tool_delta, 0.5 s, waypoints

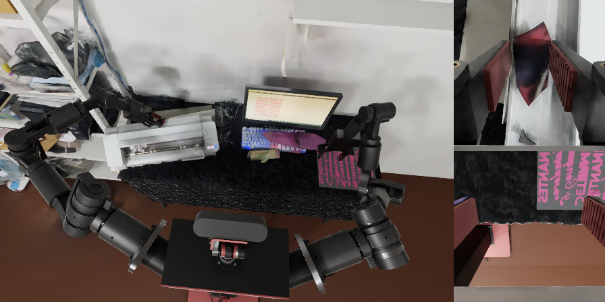R 489 1138 565, -1 100 2, 100 1 -9, 86. L -325 1172 784, 46 86 24, 23 15 -96, 33. Camera 1352, 1 89 46, 100 -2 0

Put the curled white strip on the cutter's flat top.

L517497481500500500501
